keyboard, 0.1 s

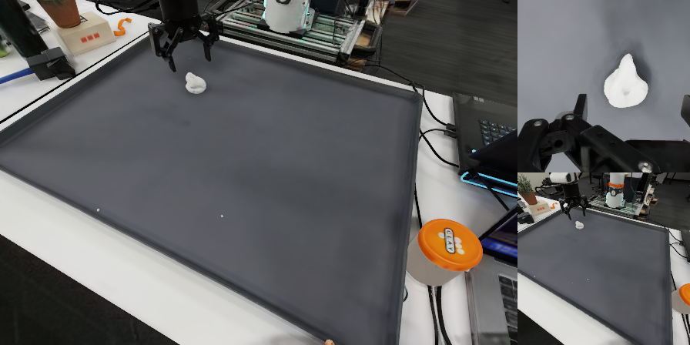R -154 340 572, 0 100 -1, 83 1 55, 88. Camera 403, 3 80 59, 100 -3 0

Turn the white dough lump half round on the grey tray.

> f7
